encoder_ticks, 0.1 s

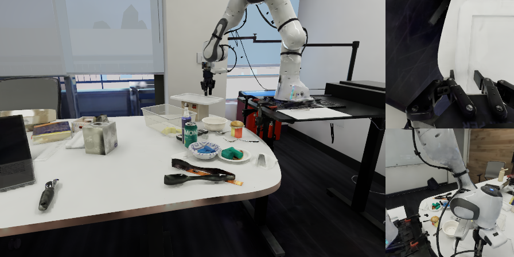R joints -25 27 -14 -131 16 156 -1, 393 -338 166, -1 3 -100, 80 60 1, 44. Camera 854 1323 476, -20 -93 -31, -98 21 0
1763,2360,1883,556,2231,3821,2040,44

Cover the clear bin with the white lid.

1757,2379,1891,558,2240,3855,2032,44
